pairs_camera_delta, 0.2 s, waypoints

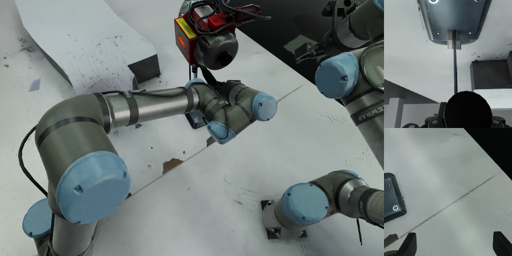R 373 -212 727, -3 7 100, 100 -3 3, 88. L 85 -162 900, -38 -33 87, -89 39 -24, 38. Camera 925, -1 -55 -84

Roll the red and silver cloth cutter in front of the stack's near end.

R: grip=-40 | L: rotation rx=+0.0 ry=+0.0 rz=-0.1 grip=-9
